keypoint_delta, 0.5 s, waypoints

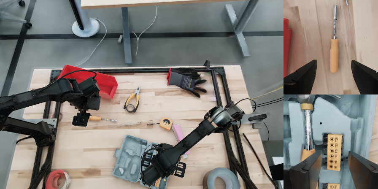R 106 1017 142, 3 100 9, 96 -1 -27, 32. L -229 915 375, 19 98 6, -10 8 -99, 47. Camera 1052, 1 89 45, 100 -1 0

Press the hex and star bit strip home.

R504487513523502470462502487 L500500500499501496500500505
